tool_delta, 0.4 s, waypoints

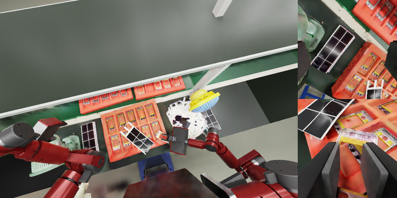R 102 799 -4, -77 61 16, 21 0 98, 21. L -460 605 29, -8 96 26, 57 -17 81, 78. Camera 904, 0 95 31, 100 0 0

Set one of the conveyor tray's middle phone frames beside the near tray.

R482497508500500500508
